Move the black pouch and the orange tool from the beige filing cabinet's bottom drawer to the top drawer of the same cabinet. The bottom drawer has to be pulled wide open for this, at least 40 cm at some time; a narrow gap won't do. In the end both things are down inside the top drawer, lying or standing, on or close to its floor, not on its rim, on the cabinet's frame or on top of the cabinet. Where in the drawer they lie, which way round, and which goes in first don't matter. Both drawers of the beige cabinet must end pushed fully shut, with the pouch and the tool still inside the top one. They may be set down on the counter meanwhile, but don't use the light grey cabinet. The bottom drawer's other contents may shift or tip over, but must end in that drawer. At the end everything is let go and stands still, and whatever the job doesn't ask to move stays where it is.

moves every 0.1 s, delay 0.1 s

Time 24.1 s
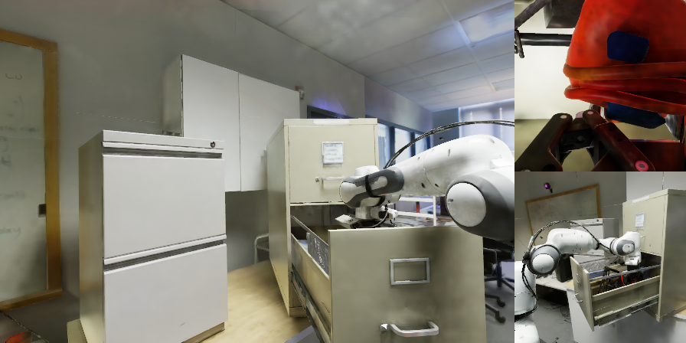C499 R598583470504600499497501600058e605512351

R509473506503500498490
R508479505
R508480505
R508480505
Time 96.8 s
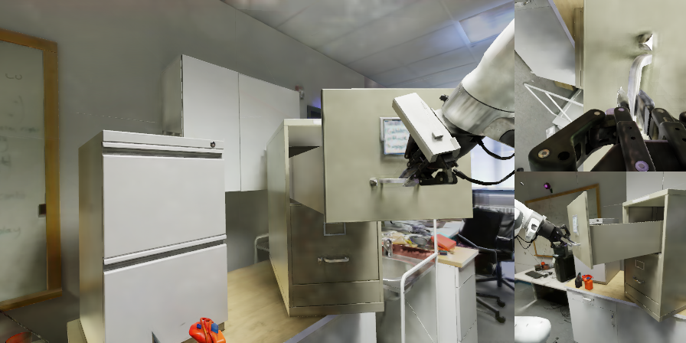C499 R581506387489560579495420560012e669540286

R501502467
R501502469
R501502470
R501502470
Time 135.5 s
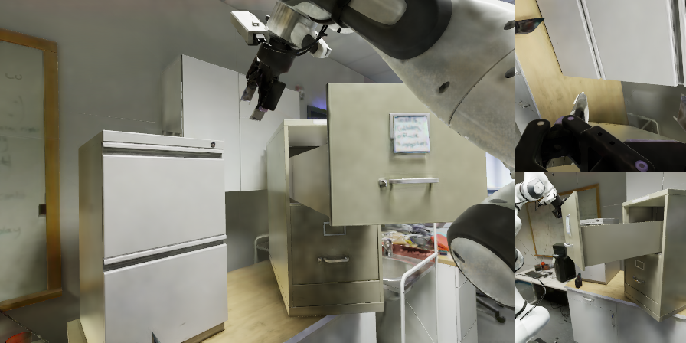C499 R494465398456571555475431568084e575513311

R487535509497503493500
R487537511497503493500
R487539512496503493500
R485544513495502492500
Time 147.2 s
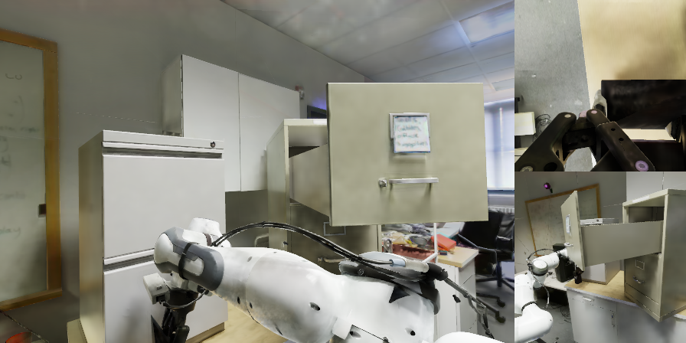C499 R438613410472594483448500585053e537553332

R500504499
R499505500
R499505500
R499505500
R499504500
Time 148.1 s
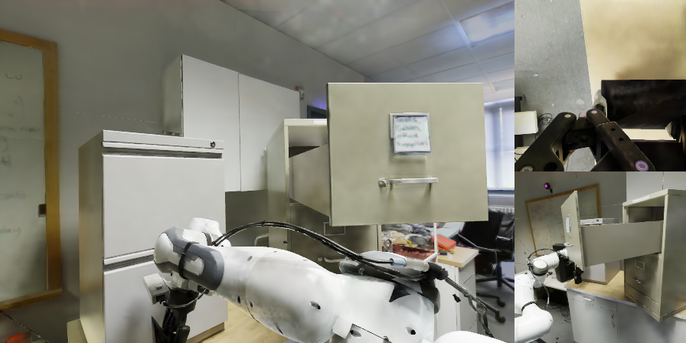C499 R438614409473595483448501585053e537553332

R498499501
R498499501
R499486499
R499474496
R502458493503501501490
R506447489504501500490
R512434483506502499490
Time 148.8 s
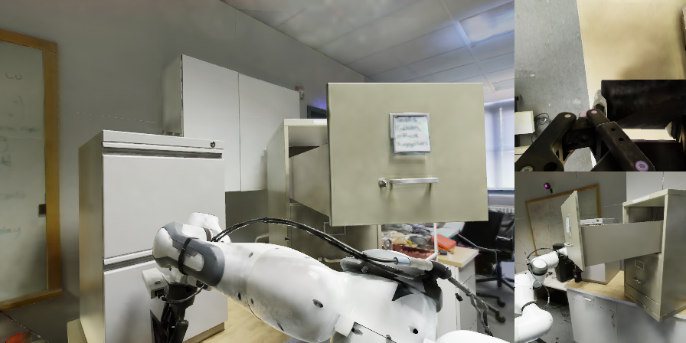C499 R437608409472595485448498585053e538551331

R516427478507503499490
R519423475508503499490
R522423474508504499490
R524425475508504499490
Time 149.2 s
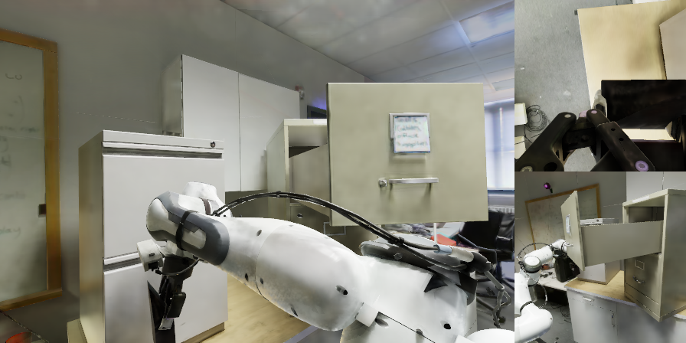C499 R439586405472596497450488586053e540544324

R525427477507504499490
R527429479508504499490
R529429481508504499490
R532429484508504500490
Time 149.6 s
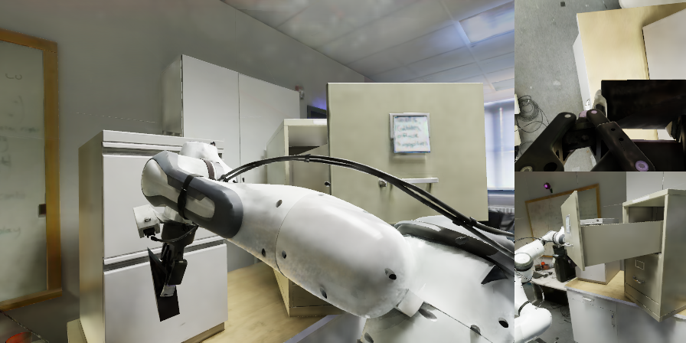C499 R443563399472596509453478585053e545537315

R534428485508504500490
R538429488509504501490
R541429491509504501490
R544431493509504502490
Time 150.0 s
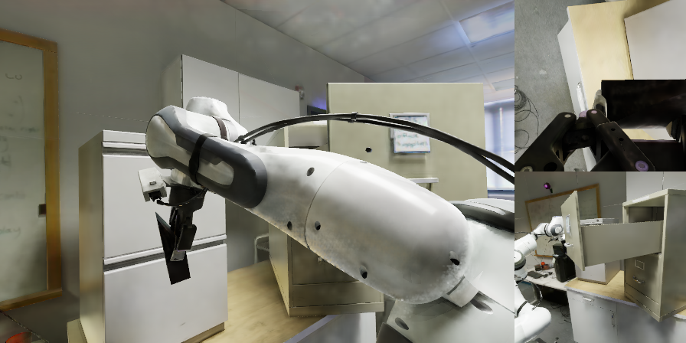C499 R451541396472593522456467583053e550531309

R547434495509503502490
R550436497508503502490
R552439498508503502490
R553440500508502502490
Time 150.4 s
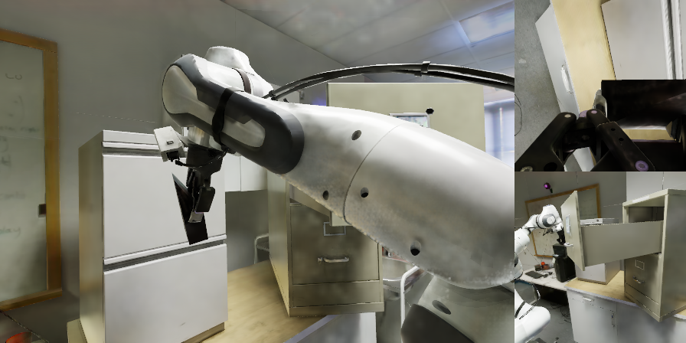C499 R464517395470588537462453580053e556526303

R554441501508501502490
R554442501509500502490
R554441501509499503490
R553441500508499504490
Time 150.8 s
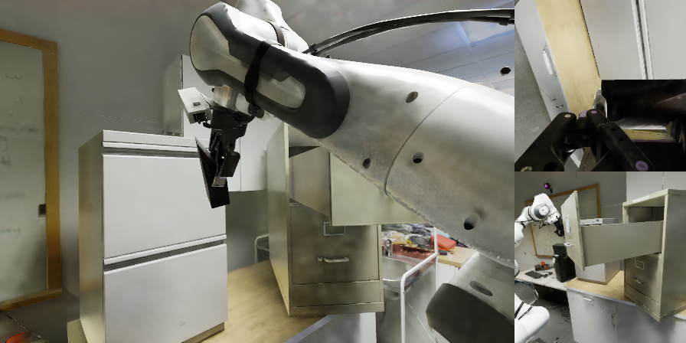C499 R476500395469582548466444575053e561523300

R553441500508498504490
R552440500508498505490
R551438500508497506490
R550437499508496507490
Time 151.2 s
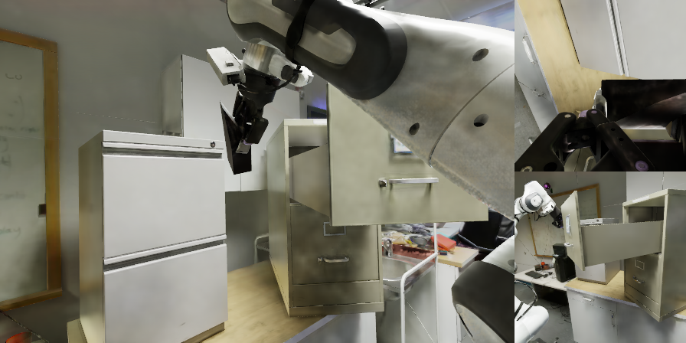C499 R490481394466575557471434569053e567520297

R549436499508496508490
R549435500507495510490
R548435500507494511490
R552438505505493511490
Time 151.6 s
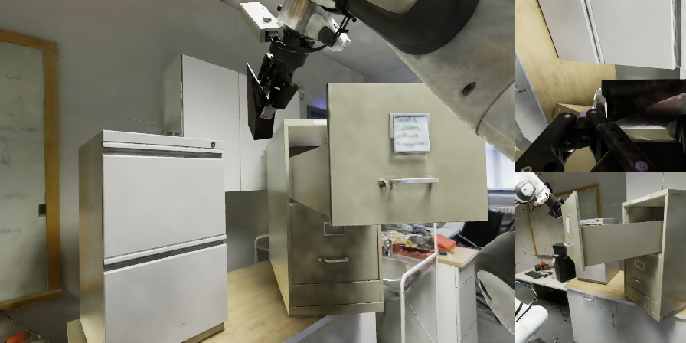C499 R504462392460566564477425563053e573516297

R555441509504492512490
R553454514502491511490
R550466518500491510490
R546475520498490508490
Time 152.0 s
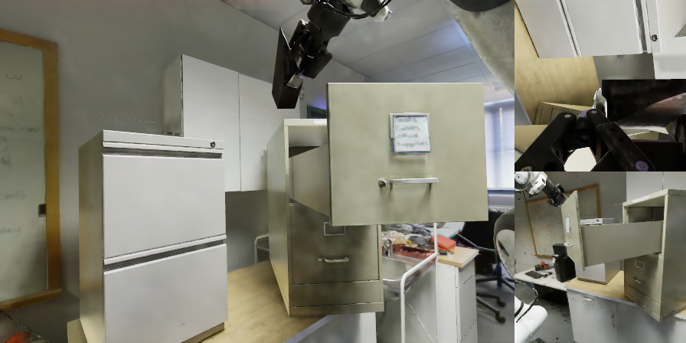C499 R522444393452557567485420557053e582512300

R532484516498491506490
R532491518497491505490
R535496519495491504490
R541499522494491504490
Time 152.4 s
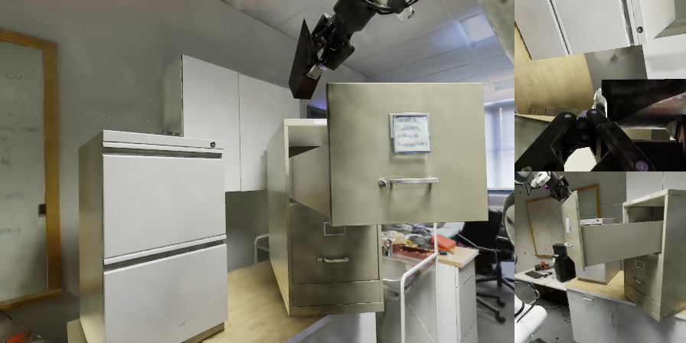C499 R531439397448555565487419557053e587509304

R533501518495491504490
R534504520494490504490
R535507521493490503490
R539509524493490503490
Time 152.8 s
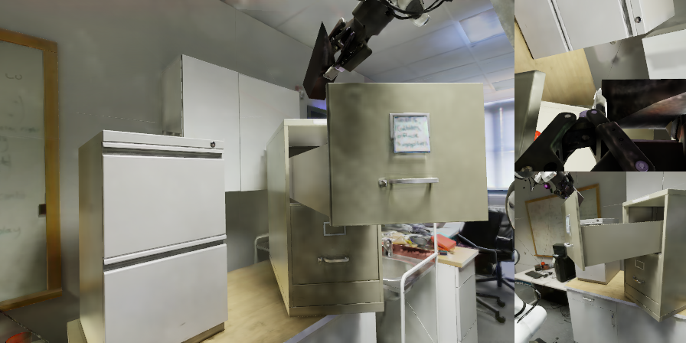C499 R543439403444555562488421560053e593507308

R531508521494490503490
R531511522493490503490
R532515522492489503490
R536518524491489503490
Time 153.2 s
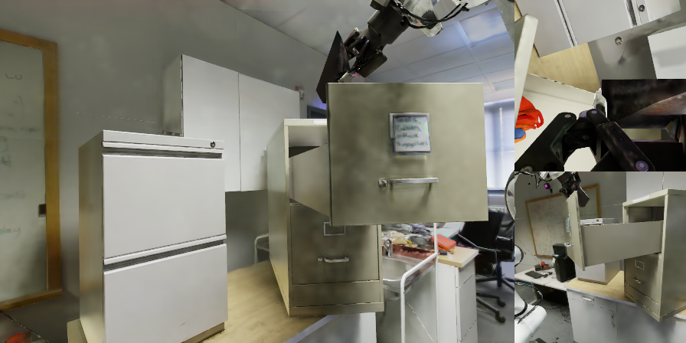C499 R553441409441558557488424564053e598506313

R529515520492490502490
R527520520491490502490
R526525519489490501490
R529530520488490500490
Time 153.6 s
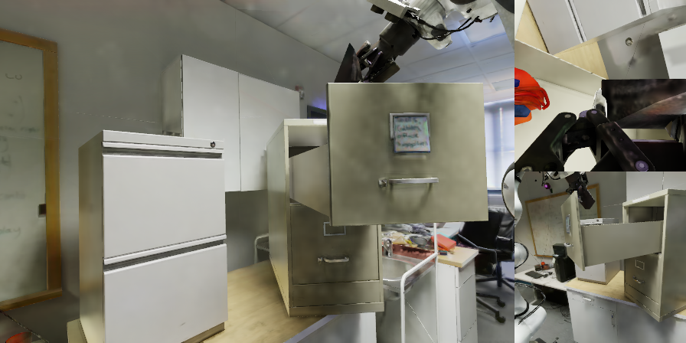C499 R562446415439562550486430570053e603505319

R523525518490491501490
R522531518489492499490
R520537516488492498490
R521545516486492496490
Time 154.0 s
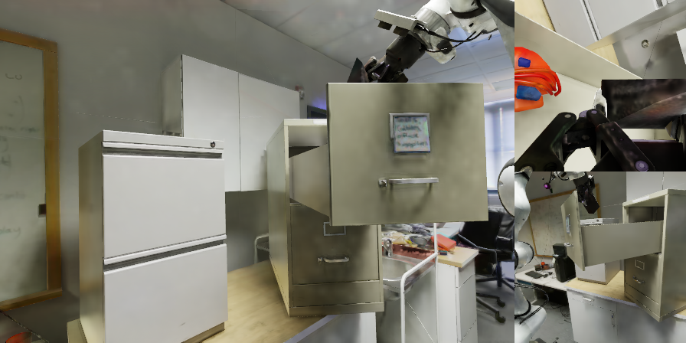C499 R568452418437566542483436575053e607505325

R516538514489493497490
R514541513488493496490
R512545511486493495490
R512552510484493493490
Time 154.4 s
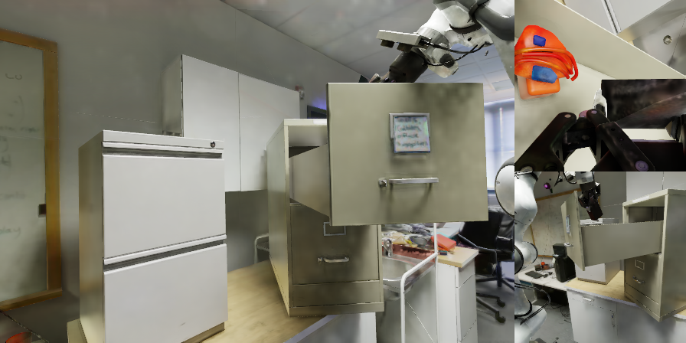C499 R574463421439573531479447582053e610506330

R512555507482493491490
R511557503480494490490
R506542501485495493490
R504537495485496493490
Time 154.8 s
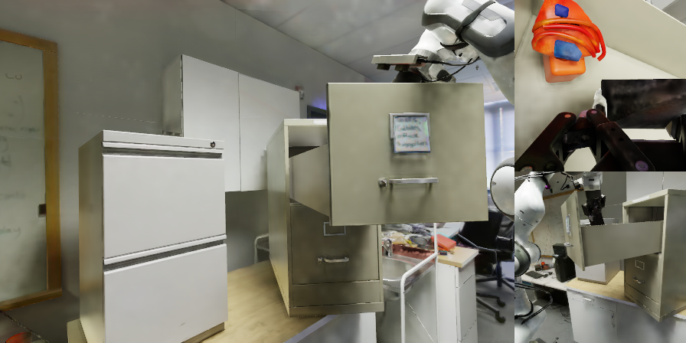C499 R578476422446582519473462588053e611507333

R503536489483496491490
R503539482481497488490
R502540481481497487490
R502539480481497487490
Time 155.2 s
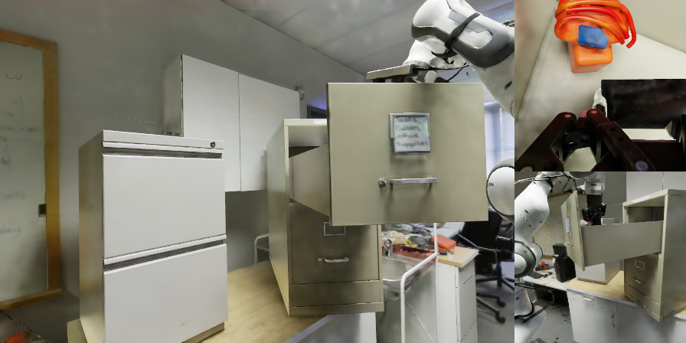C499 R581487417457590505469480593053e611507336

R501539480482497487490
R500539481484497489490
R499537484486497491490
R498536485487497492490
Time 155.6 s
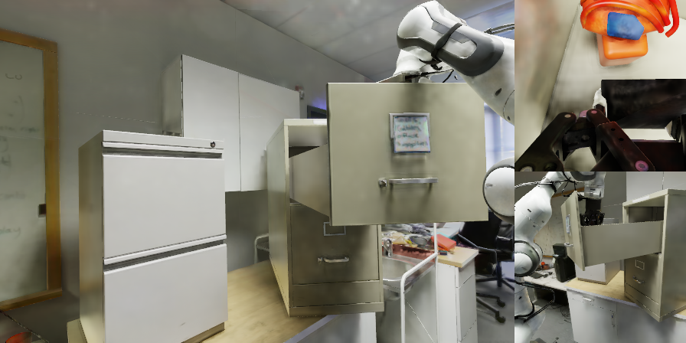C499 R583494413467594494468494595053e610507337

R497534486489496493490
R496531487491496495490
R497528488492495496490
R498525490494495497490
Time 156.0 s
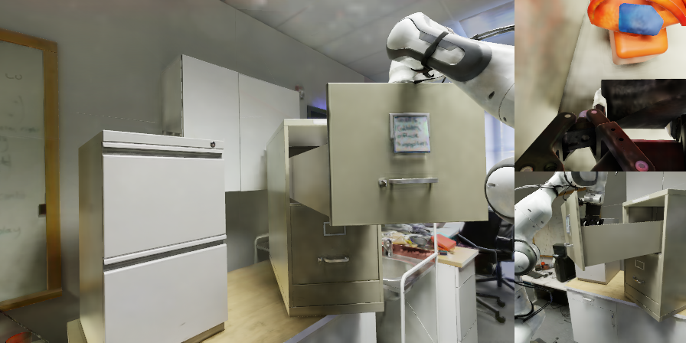C499 R582500410473595487469504595053e608507334

R499524493495495498490
R500523495496495499490
R501523497497495499490
R501523499498495500490
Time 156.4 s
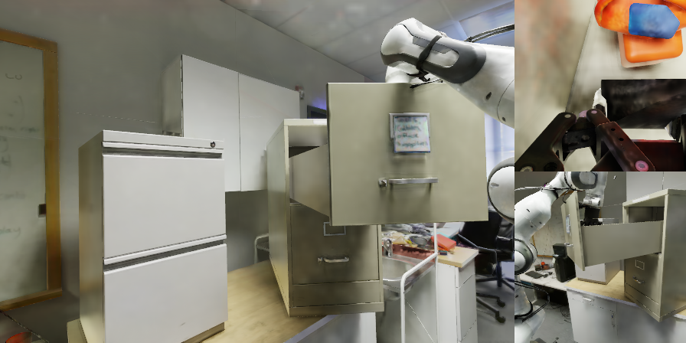C499 R582503408474595484468507595053e607506331

R501520501499496500490
R501517501499496500490
R501515501499496500490
R501513501499496500490
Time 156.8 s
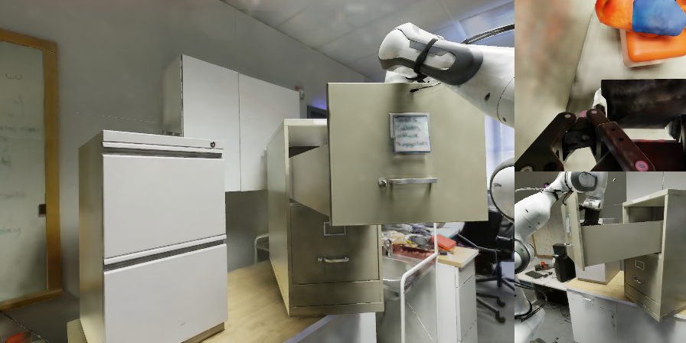C499 R582505407475595483468508594053e606506329

R501513502499496501490
R501512502499496501490
R501511502499496501490
R500508501
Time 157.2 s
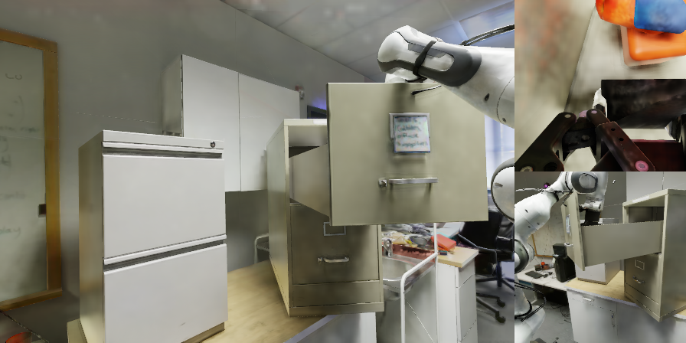C499 R582507408475595483466508594053e606506328

R499504500
hold
hold
hold
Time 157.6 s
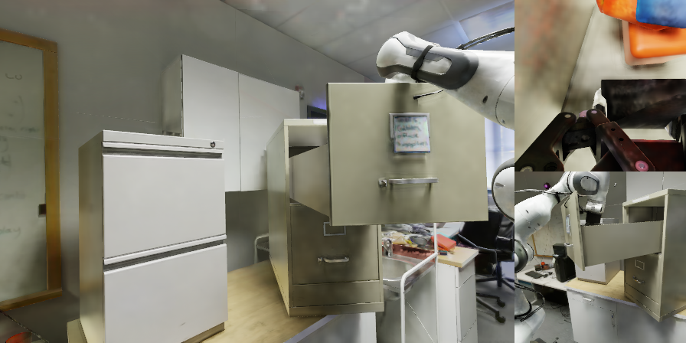C499 R582509408475595482464509593053e605506327

hold
hold
hold
hold
R500500501500500500530
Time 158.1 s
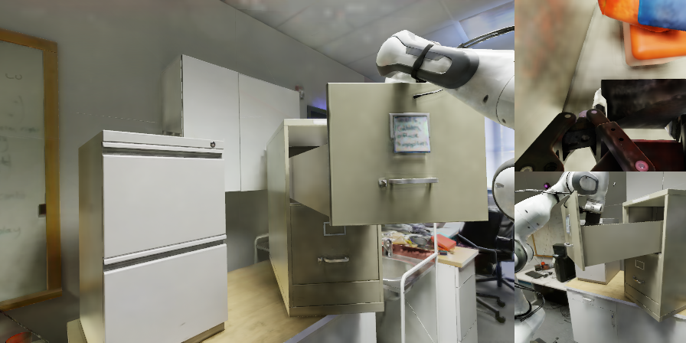C499 R582508408475595482464508593053e605506327

R500500501500500500530
R500500501500500500530
R500500501499500500522
R500500501499500500514
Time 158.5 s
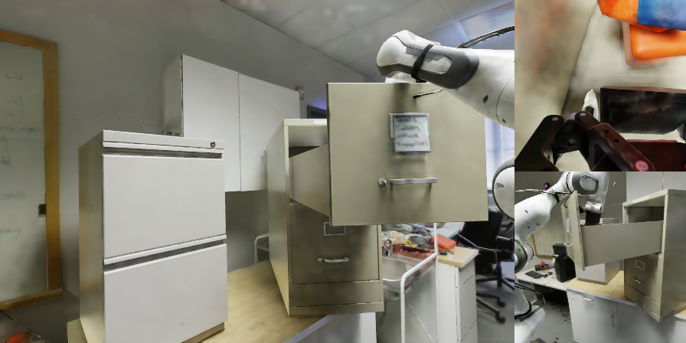C499 R582508408475595482465508593077e605506327

R500500501499500500506
hold
hold
hold
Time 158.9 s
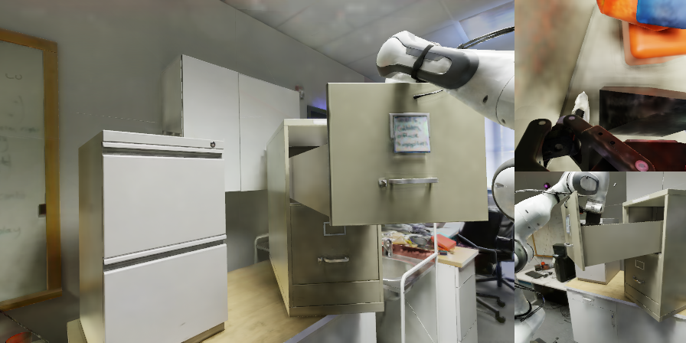C499 R582509408475595482464509593083e605506327

hold
hold
R500499498
R500499498
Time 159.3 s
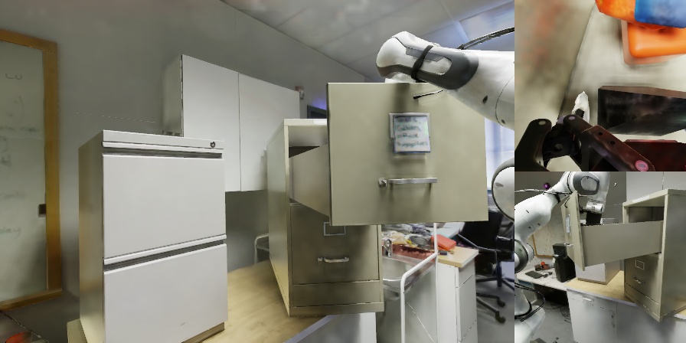C499 R582509408475595482464508593083e606506328

R502487501501501503500
R504475505503502506500
R502461515508502512500
R499452524511502517500
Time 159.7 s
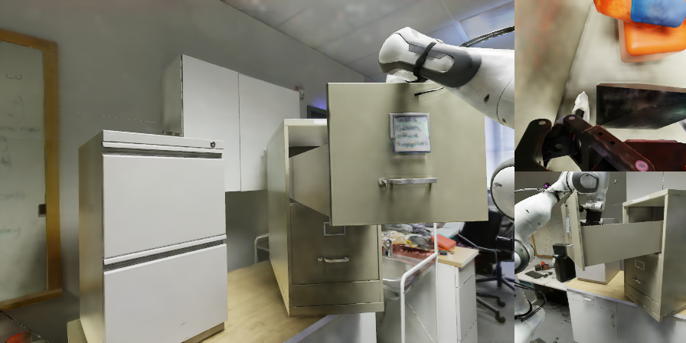C499 R583504410473595486465503594083e607506330

R494447529515501520500
R490446534518501521500
R487444533520501520500
R485442529521501520500
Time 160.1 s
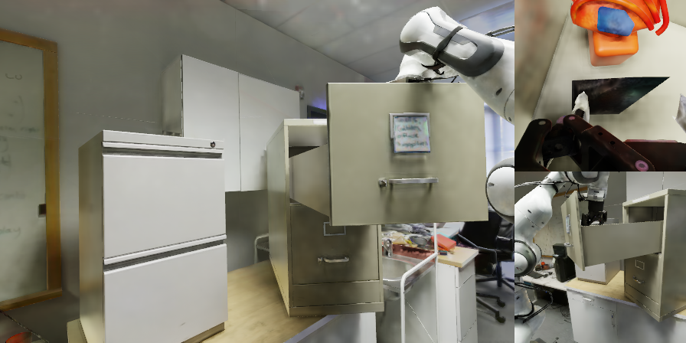C499 R582492417459591499466485593083e611507335

R483437520523501518500
R484433513524502517500
R484428502525502515500
R485425493526502513500
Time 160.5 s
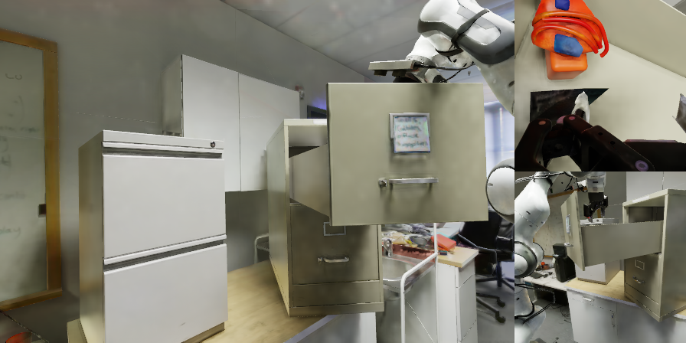C499 R577475424444581519472460587083e613507336

R484425482527503510500
R484425475528504508500
R483431465527505504500
R482438457526506502500
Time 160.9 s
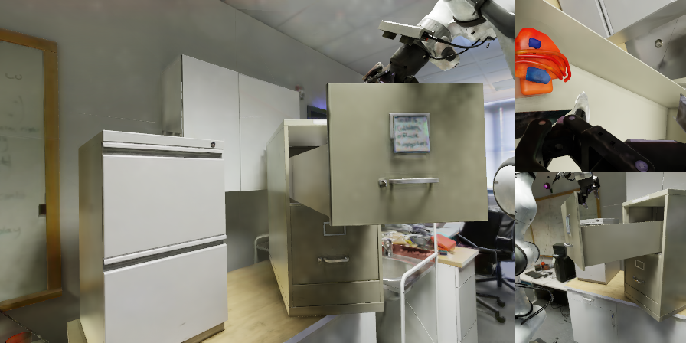C499 R572453419438567539480437575083e610506329

R483452456522507499500
R485465458519507498500
R487474462516507497500
R492484475512505498500
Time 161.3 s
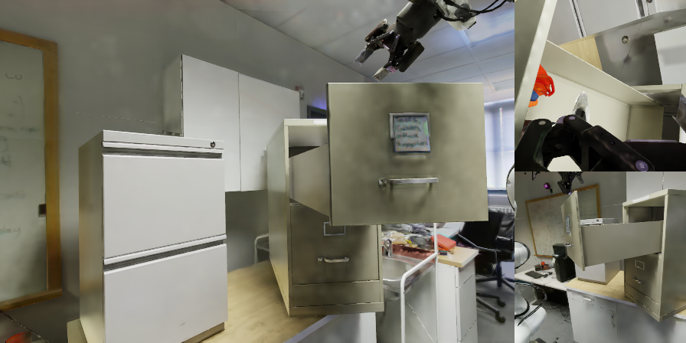C499 R566438404442559556482423562083e604505318

R493491475511505498500
R493496472511506497500
R492498466512506495500
R494500473510506496500
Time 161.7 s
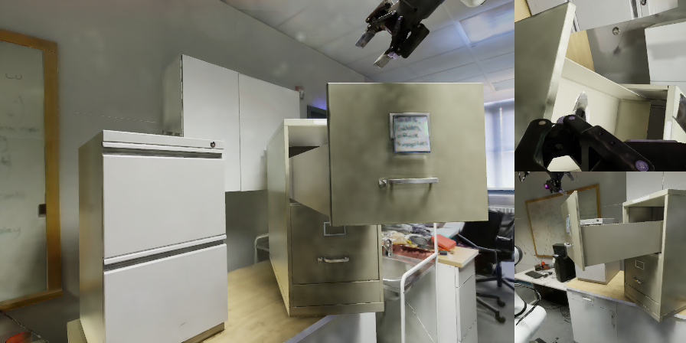C499 R562435394447556564482419556083e598507307

R495510473509506495468
R497520475507506494468
R498528473507507493471
R501524481506506494480
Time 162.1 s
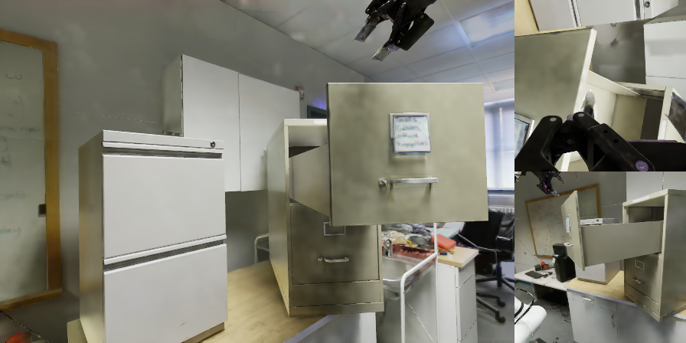C499 R558437383453555569478417551062e589511295

R503531482506507493463
R504537484505507493471
R505543483504507492474
R506535488504506494481
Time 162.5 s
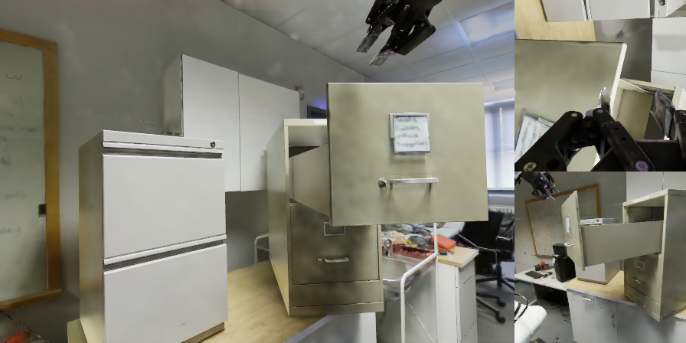C499 R556444376459557572475418551040e583516286

R506538488504506493465
R507542489504506493474
R507548488504507492476
R507539492504506494483
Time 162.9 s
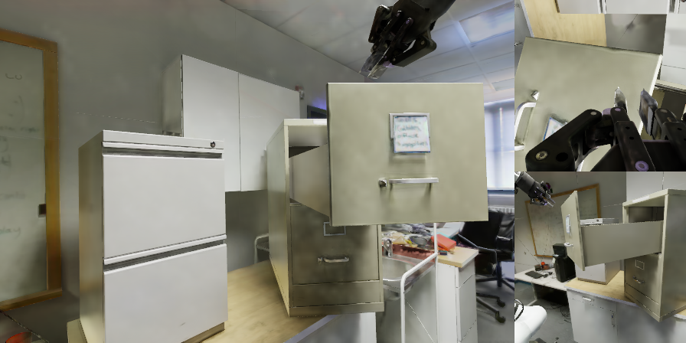C499 R555454370466559573472420552013e576523278

R507541502503506495492
R508543512502505495500
R509542519502505496500
R509540522502504496500
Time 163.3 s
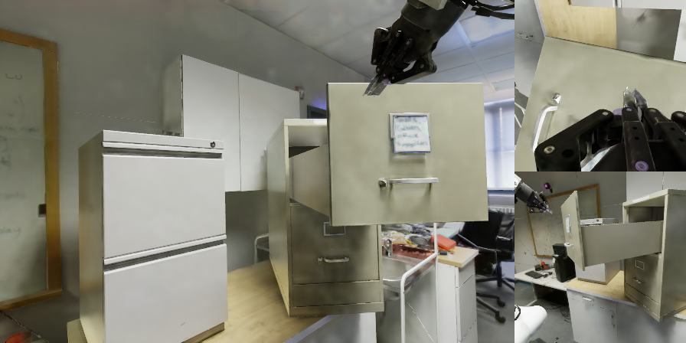C499 R554466369472562573470422555000e570532272

R508536520502504496500
R509531518503504497500
R509524514503504497500
R509520513504503497500
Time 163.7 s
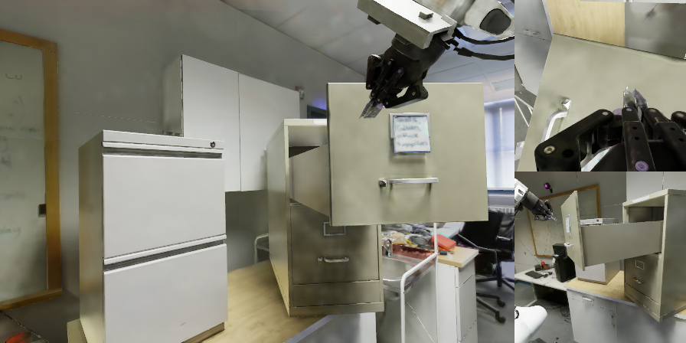C499 R553474372475564573469423557000e566536270

R509518512504503497500
R509516512503503498500
R509515512503503498500
R509514513503503498500
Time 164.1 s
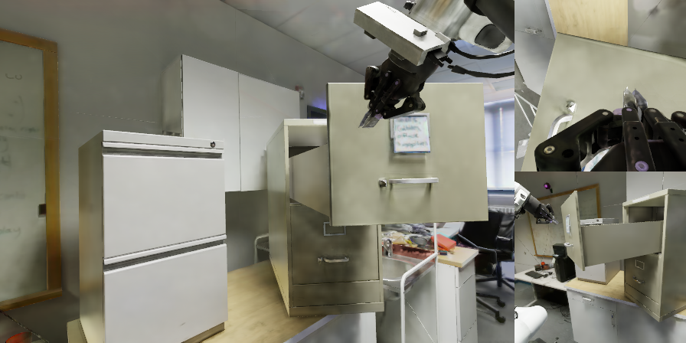C499 R553478373476564573469424557000e564539269

R509514513503503497500
R509513512503502497500
R509510511504502497500
R510508510504502498500
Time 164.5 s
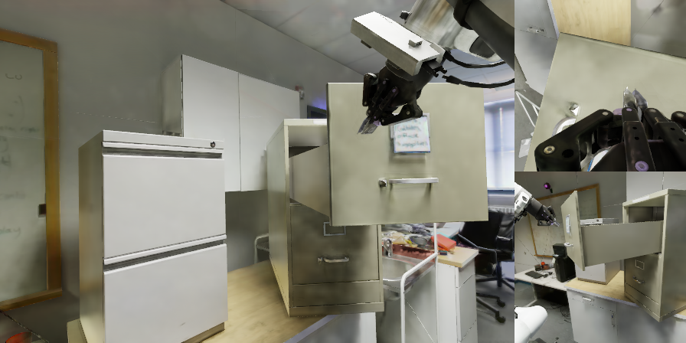C499 R553480374476565572469424558000e563540268

R510506509504502498500
R510505508504502498500
R509504508504502498500
R509504508504502498500
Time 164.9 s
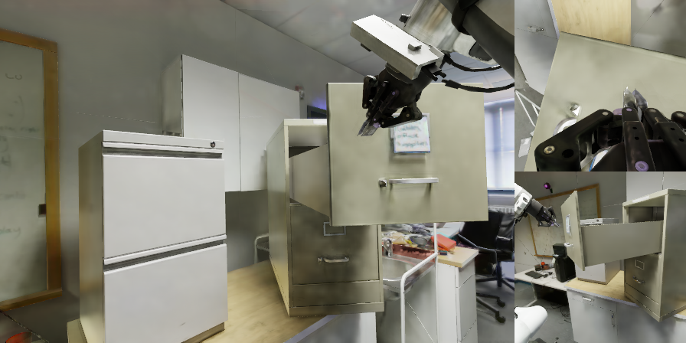C499 R553481375477565573469424557000e563541268

R508504507503502499500
R506503504
R503502502
hold
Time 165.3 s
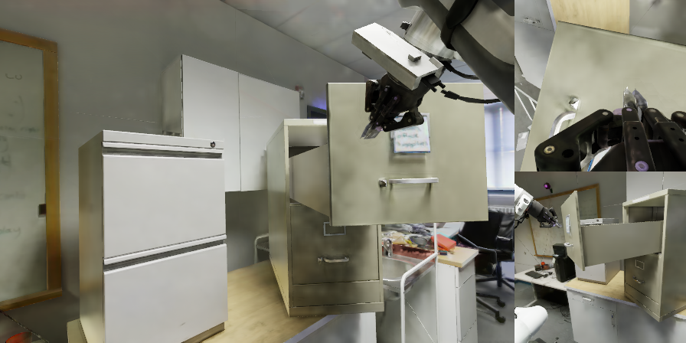C499 R556482377480563575469423556000e561543268

R498498499
R498498499
R498497499
R498498499
R497498499
R497499500
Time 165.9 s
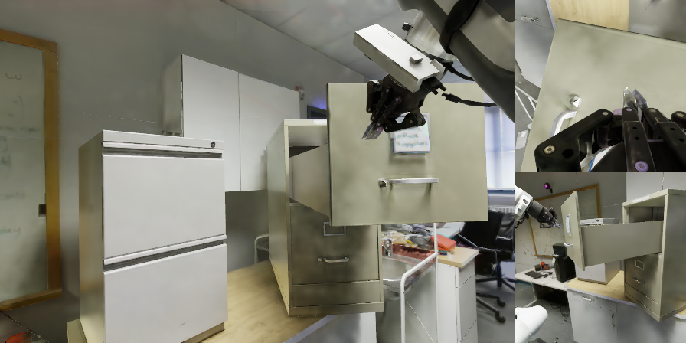C499 R556482377480562575469423556000e560544268

R498499500
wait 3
R499500507500500499500
R498499514
R497499521
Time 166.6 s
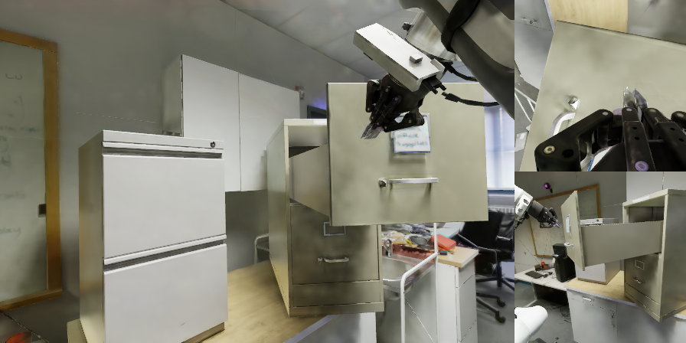C499 R556482377479562575469423555000e560543268

R497499528501501498500
R498499537502502497500
R498499544503503496500
R498499552504503495500
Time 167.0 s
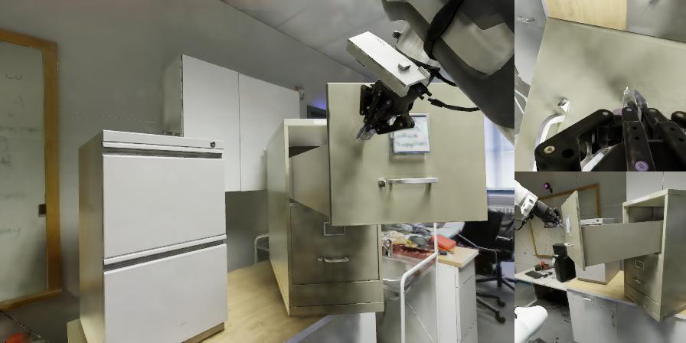C499 R555482382479562575469423555000e560542270

R497499562505504495500
R497498563504503495500
R497498566504503496500
R497498567504503496500
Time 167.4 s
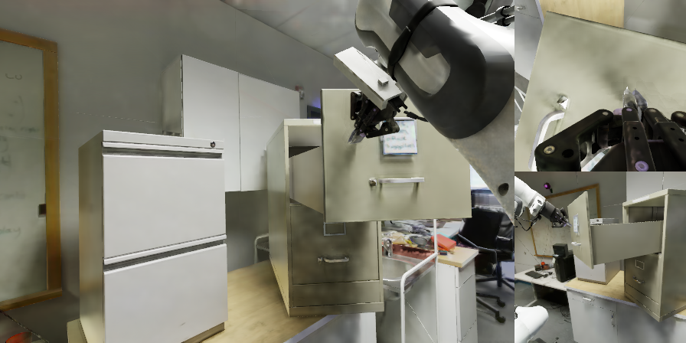C499 R554482393483561578467422554000e558540274

R497498567504503496500
R498498557504503496500
R498498558504503496500
R498497559504503495500
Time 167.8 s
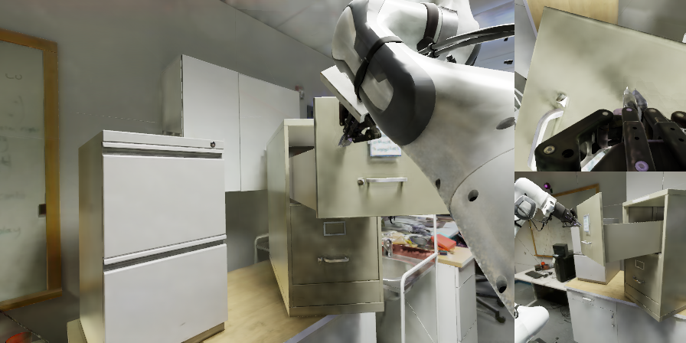C499 R553482407487559580466422552000e555538281

R497497562504503495500
R498497556504502496500
R498497558504502496500
R498497560504502496500
